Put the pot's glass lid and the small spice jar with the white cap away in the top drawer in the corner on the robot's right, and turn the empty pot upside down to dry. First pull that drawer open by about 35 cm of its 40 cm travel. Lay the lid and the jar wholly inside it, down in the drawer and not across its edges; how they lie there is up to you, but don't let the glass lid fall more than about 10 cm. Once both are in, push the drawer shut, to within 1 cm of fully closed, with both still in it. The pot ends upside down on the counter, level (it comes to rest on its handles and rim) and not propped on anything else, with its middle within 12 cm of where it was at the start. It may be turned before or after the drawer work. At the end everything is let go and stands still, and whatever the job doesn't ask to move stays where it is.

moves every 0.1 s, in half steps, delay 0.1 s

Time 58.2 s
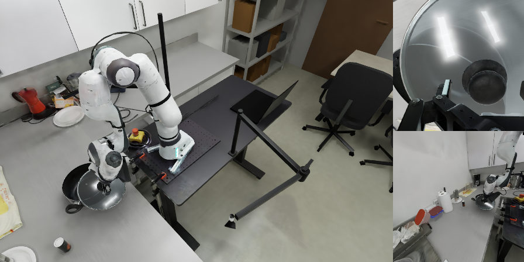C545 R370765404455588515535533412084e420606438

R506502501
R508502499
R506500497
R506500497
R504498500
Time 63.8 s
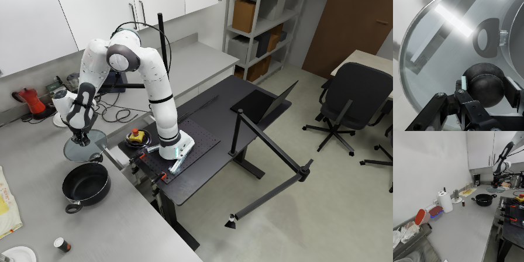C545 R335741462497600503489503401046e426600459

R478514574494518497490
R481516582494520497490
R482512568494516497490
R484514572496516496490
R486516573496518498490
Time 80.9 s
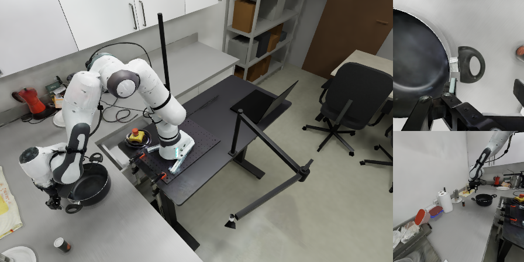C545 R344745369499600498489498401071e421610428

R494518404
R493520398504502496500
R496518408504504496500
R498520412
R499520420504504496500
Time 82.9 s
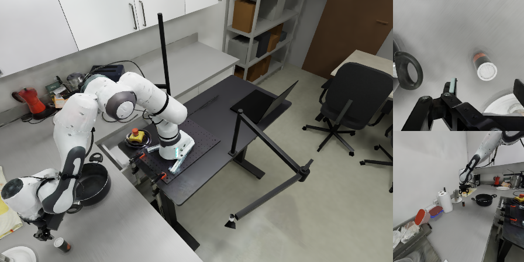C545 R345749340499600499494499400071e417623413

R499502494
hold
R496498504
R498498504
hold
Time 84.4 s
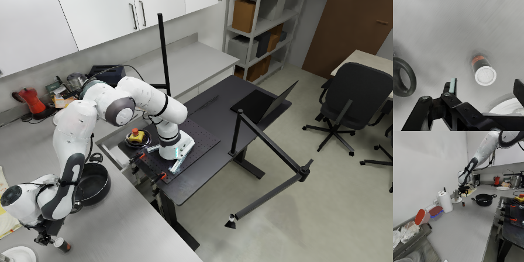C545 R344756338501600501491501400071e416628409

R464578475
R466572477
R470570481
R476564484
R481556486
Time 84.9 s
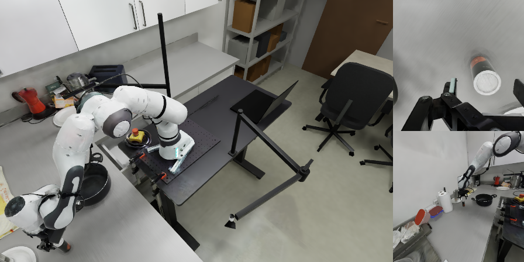C545 R341768336501600503491503400071e412638404

R483546487494498501500
R485538487494498501500
R487532487494498501500
R487528487494496501500
R489526487494496501500
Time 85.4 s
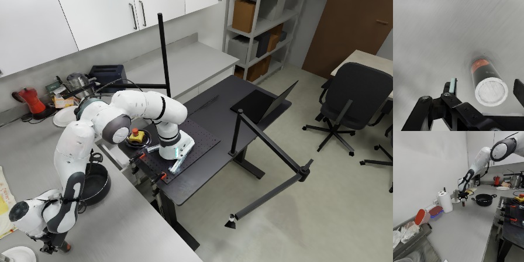C545 R340776336500600503491503400071e410643402

R489526487494496501500
R489526487492498501500
R489524489492498501500
R489518489492498501500
R489512489494496501500
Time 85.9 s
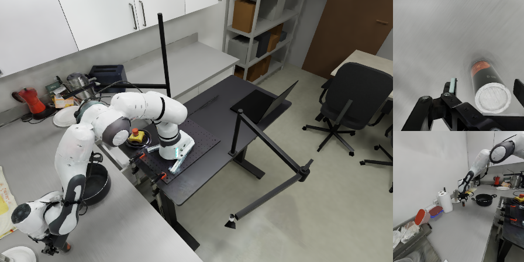C545 R340779336500600503491503400071e410646402

R489508489494496501500
R489506489494496501500
R491506493
R494506497
R498504498
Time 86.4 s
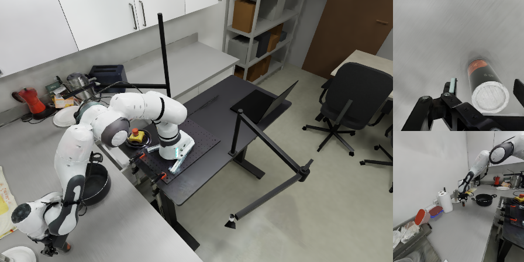C545 R339780334500600501492501400071e408647402

hold
hold
hold
hold
hold
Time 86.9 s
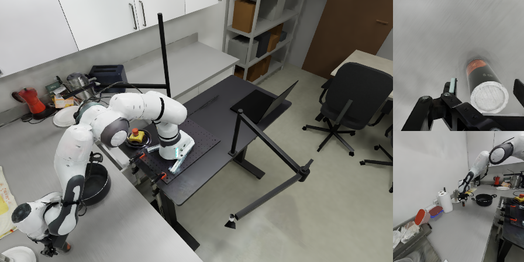C545 R339781334500600500492500400071e408647402

hold
R500498502500500500460
R500498502500500500460
R500498502500500500460
R500498502500500500460
R500498502500500500460
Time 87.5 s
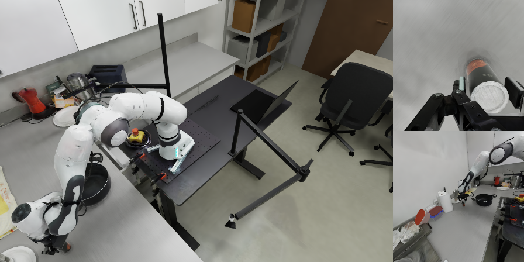C545 R339781334500600500492500400047e408647402

R500498502500500500460
R500498502500500500460
R500498502500500500460
R500498502500500500460
hold
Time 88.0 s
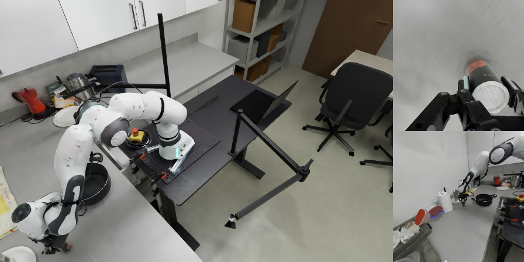C545 R339781334500600500492500400041e408647402

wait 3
R500450504
R501400506
R502356518
R509330531
R516336569506500497490
R523354600506500497490
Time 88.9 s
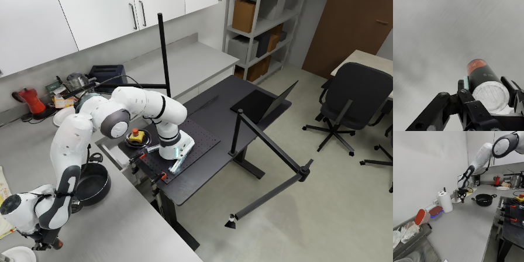C545 R336762333499600498492497400041e410637406

R527402620506500495490
R527440626506500495490
R527468624506500495490
R522482592
R518488585
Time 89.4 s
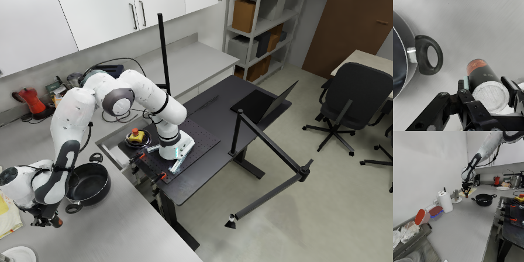C545 R337747352500600500492500400041e416620417

R512492585
R508492596
R507492582
R505488584
R506488586
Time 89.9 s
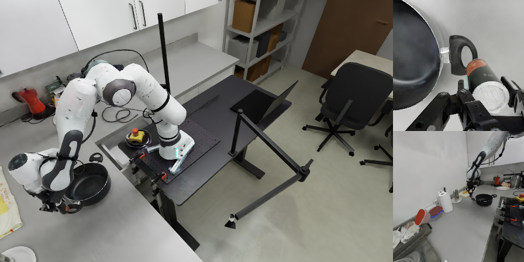C545 R338747368501600500492501400041e417615424

R504488594
R503488578
R503488580
R503488582
R502490590
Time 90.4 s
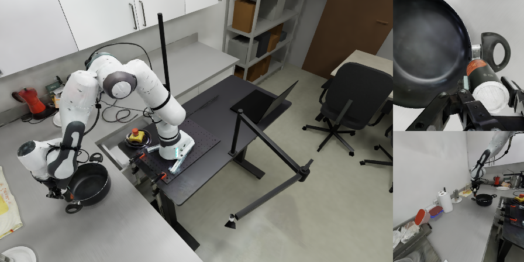C545 R337747383501600501492501400041e418610430

R501488576
R501488578
R499488582
R500488590
R499488574
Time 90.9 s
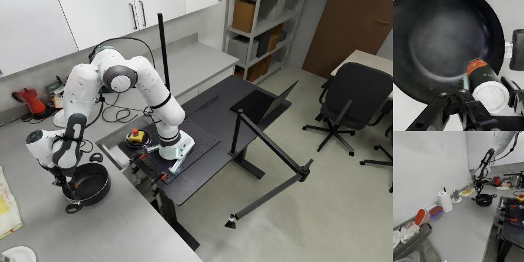C545 R337747399501600501492501400041e419607436

R499488576
R499488578
R500490588
R499490574
R499488576
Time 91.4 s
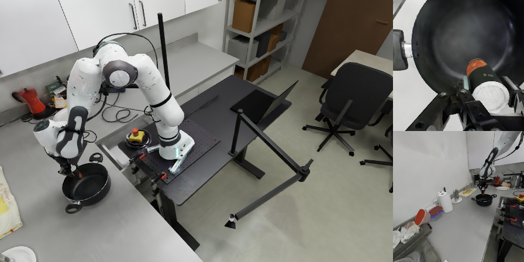C545 R336747415501600501492501400041e420605441

R499488578
R498488587
R498488572
R499488574
R499490576
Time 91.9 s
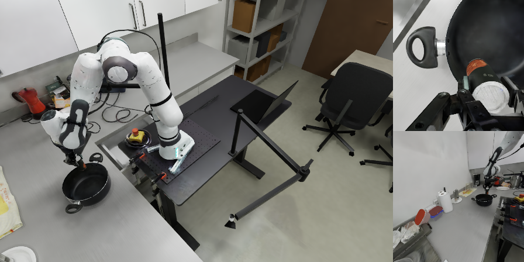C545 R336747430501600501492501400041e421604446

R499490584
R498490570
R498490572
R499490574
R499490584
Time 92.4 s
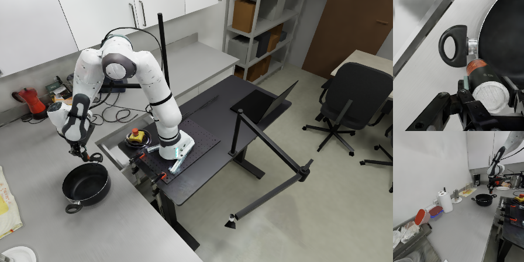C545 R336747445501600502493502400041e421603451

R500490570
R500490572
R503490574
R503490582
R502490568
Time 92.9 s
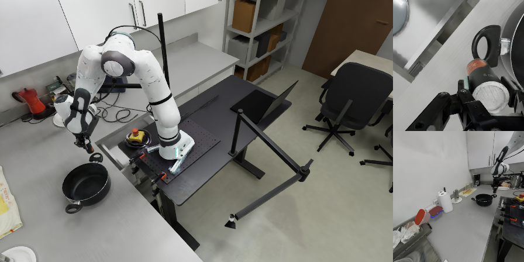C545 R337748461502600502493502400041e421602455

R504496570
R505502574
R507506582
R504506570
R504518570
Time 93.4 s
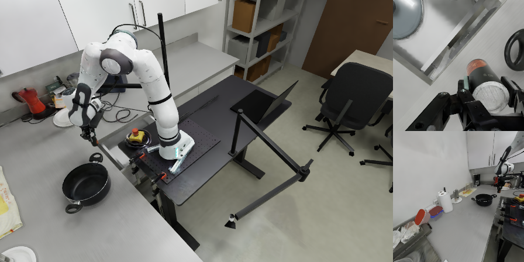C545 R340749476501600501493501400041e421602459

R502530570496500502490
R503542578
R500540566
R498548564500500500490
R496552563
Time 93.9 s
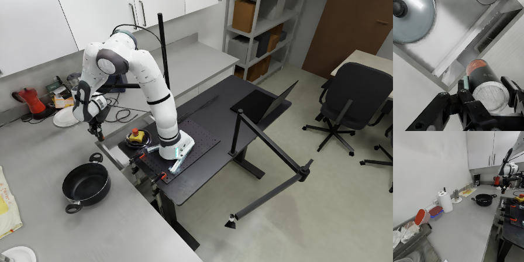C545 R344754489501600499493499400041e417604462

R492560567498500500490
R489552559
R487558559
R487564557
R489574561498500500490
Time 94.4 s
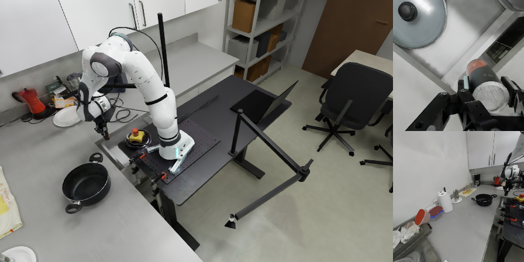C545 R347763500502600498494499400041e409609466

R488564551
R488572547
R487580539
R489590537
R489578531
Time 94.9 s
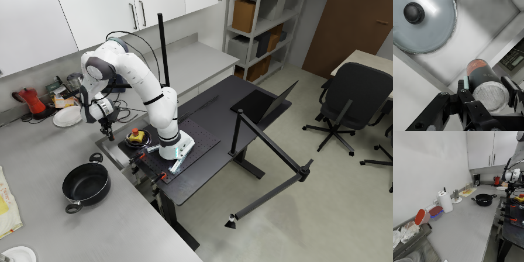C545 R349775508503600498495498400041e401617472

R488584527
R486590521
R486598519
R485584515e454572528
R485590515e454578528
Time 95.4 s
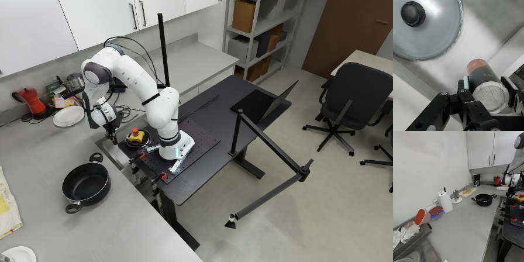C545 R351790512504600498495498400041e393628478

R483594516500504502490
R483602514
R483588514
R485592513
R483594514498506504490
